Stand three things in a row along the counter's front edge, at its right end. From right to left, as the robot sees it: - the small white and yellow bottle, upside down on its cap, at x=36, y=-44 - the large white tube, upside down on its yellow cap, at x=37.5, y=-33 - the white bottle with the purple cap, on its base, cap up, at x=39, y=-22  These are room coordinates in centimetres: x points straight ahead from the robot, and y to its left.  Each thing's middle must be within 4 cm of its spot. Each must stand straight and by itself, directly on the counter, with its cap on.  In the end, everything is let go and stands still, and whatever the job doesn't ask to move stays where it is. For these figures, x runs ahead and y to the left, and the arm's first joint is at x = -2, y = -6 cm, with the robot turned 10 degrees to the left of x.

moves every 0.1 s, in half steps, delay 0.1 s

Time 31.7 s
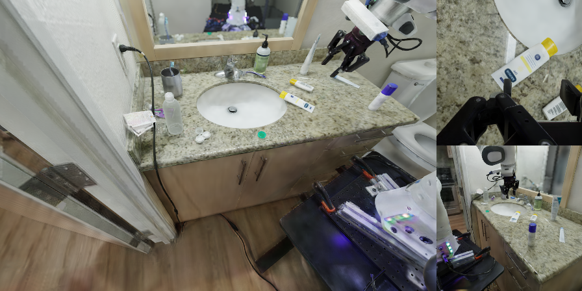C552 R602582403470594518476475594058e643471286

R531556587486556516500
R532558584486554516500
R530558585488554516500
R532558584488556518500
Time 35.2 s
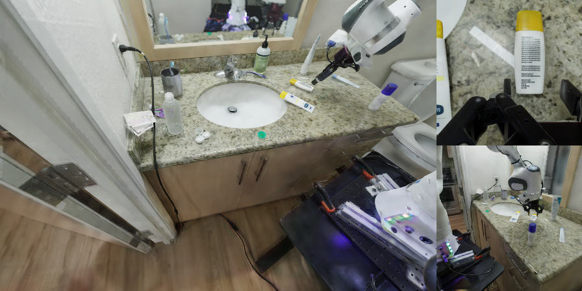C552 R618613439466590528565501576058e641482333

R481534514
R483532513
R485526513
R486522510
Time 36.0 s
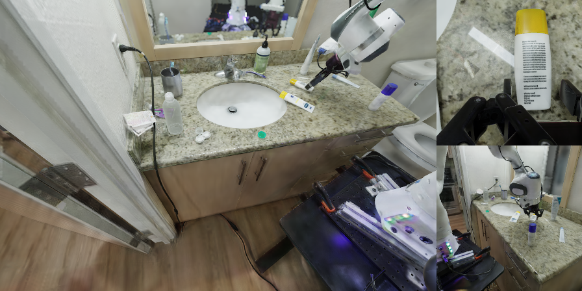C552 R615621441466590528567502574058e640486340

R489514505504494499500
R493510504504494499500
R495504504504494499500
R496500501503494497500
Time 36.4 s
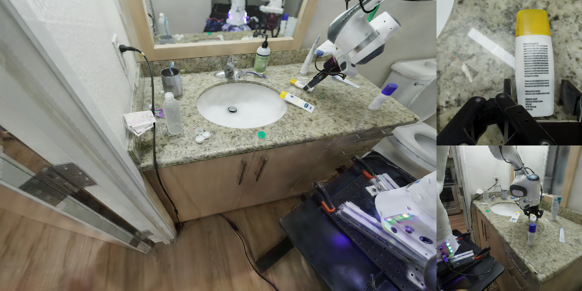C552 R614623442466590529567502574058e640487341

R496498501503494497500
R496498499501494498500
R496500499502494499500
R496500499
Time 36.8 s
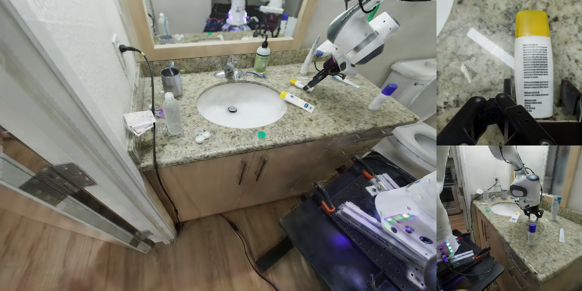C552 R614623442466589529566501575058e640487341

hold
hold
hold
hold
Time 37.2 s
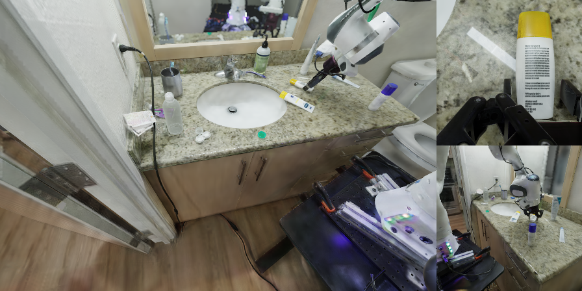C552 R614623442466589529565500576058e640487341

R499500498500500500460
R499500498500500500460
R499500498500500500460
R499500498500500500460
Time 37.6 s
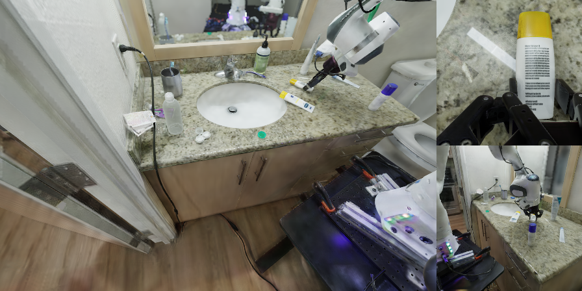C552 R614623442466589529565500576044e640487341

R500500500500500500460
R500500500500500500460
R500500500500500500460
hold
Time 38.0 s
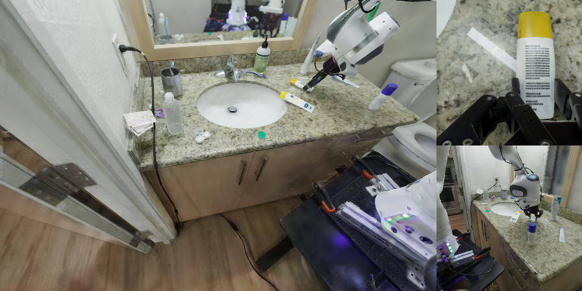C552 R613623442466589529565500576041e640487341

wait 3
R507476496
R514450492498500501490
R534416482485502498490
R554388472472504497490
R572376461459506493490
R583378456450508491490
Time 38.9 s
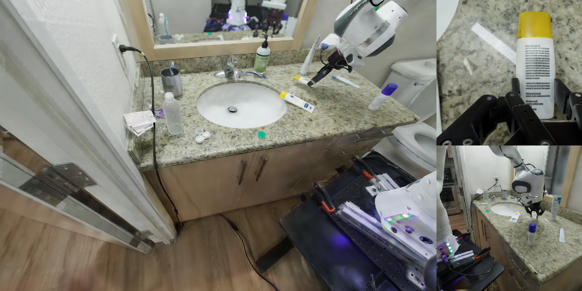C552 R619613441466592520563506577041e641484336

R593394453446508486490
R600412455445508480490
R599432462449508475490
R598444466453506472490
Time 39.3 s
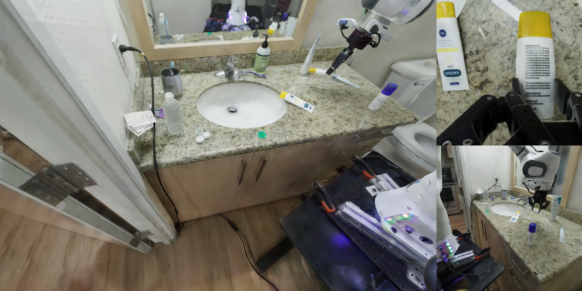C552 R632598435472596496564522573041e644480331

R580460475461506474490
R583468479465506470490
R590472479464504469490
R584476482468504469490
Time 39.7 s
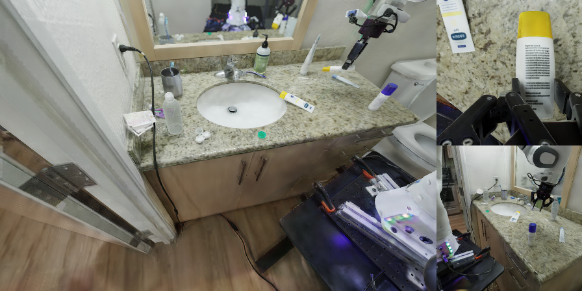C552 R641592431481596481566527570041e645481333

R591472483470504467490
R596470481469504463490
R588472481471504464490
R593472482473506462490
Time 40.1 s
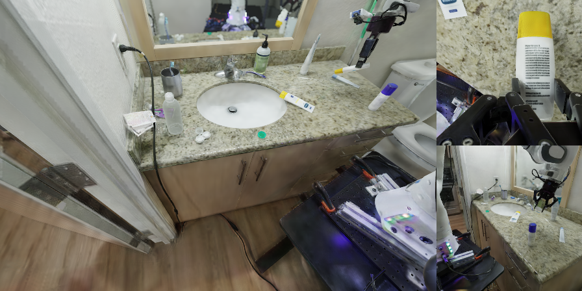C552 R654588427495594466569528566041e645484337

R596472481473506458490
R588476481476506461490
R594476480476506459490
R600476478475506457490
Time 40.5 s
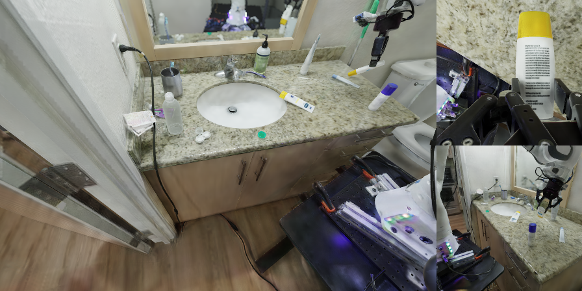C552 R665586423508589455573525563041e644487342

R592478480478506458490
R596482479477506457490
R599484476477506455490
R590486479480506458490
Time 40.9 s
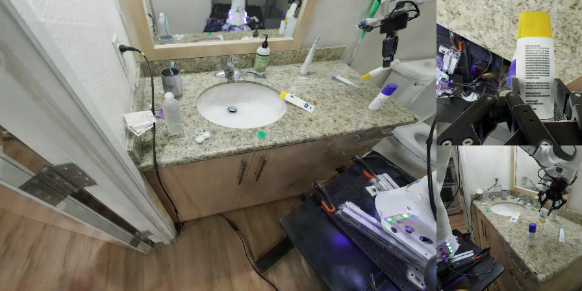C552 R677585420522581446577520561041e644491346

R593496478478508458490
R597502477477508455490
R588502479480508458490
R580520482477508457490
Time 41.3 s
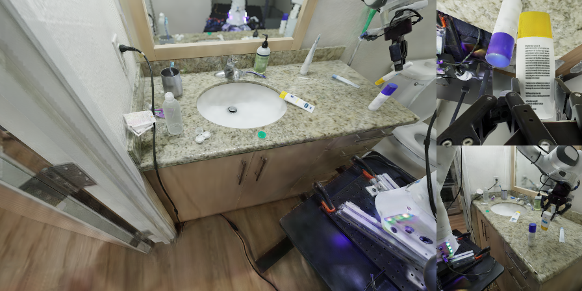C552 R687586416531572438580515558041e643495350

R570528484478506458490
R563530488478506458490
R548518495483504468490
R537514498486504471490
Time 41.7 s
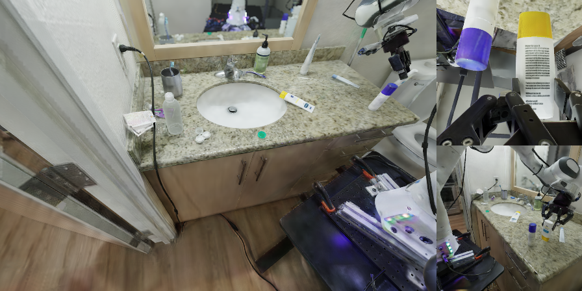C552 R696594413540559430583509555041e643503357

R530508502488504472490
R525504501489504474490
R523504502489504474490
R521502502489504476490
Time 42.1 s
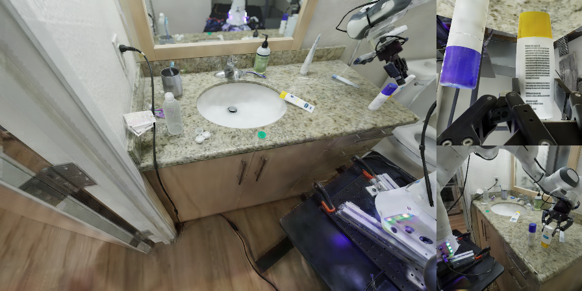C552 R698599412542552426584507554041e642509361

R522498504492504477490
R522496504492502477490
R522494504492502479490
R521494502492502479490
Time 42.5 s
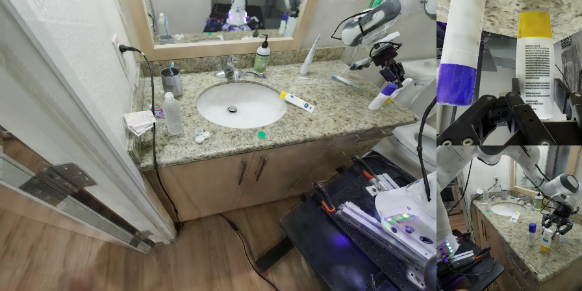C552 R699602412544548424585506552041e641514364

R519488503495502481490
R519484503497500482490
R518478503498500484490
R515474502500500485490
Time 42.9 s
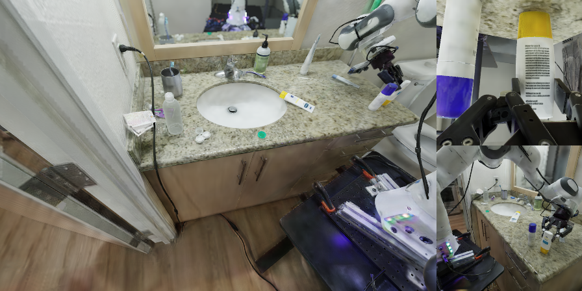C552 R699604412544545423585506552041e641517365

R515474502500500485490
R515474502500500485490
R513478501499502488490
R508486500500502492490
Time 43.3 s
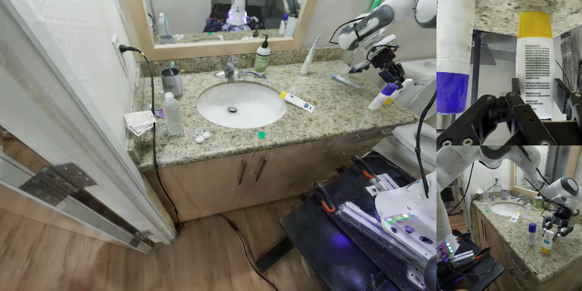C552 R700602413546543423585502552041e641517365

R504494499
hold
hold
hold
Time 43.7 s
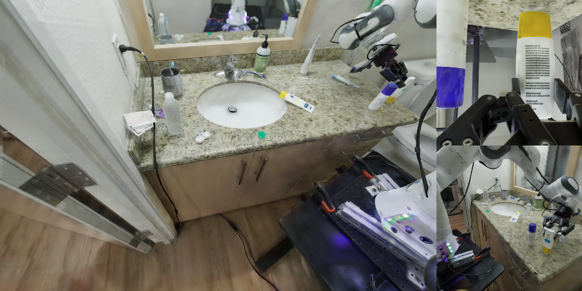C552 R701600413547542422586500551041e641517366

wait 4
R500506500
R500514500501500498490
R500518500
R500522500501502498490
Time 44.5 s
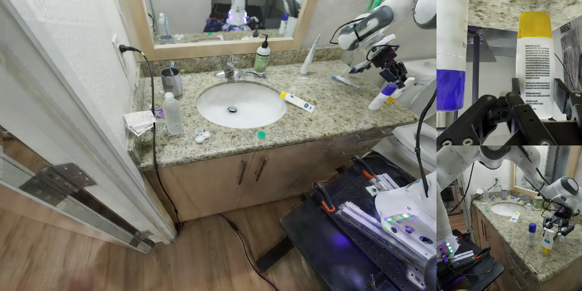C552 R701601412547542422586499551041e641518366

R500524500
R501526502
R499520504
R499516504
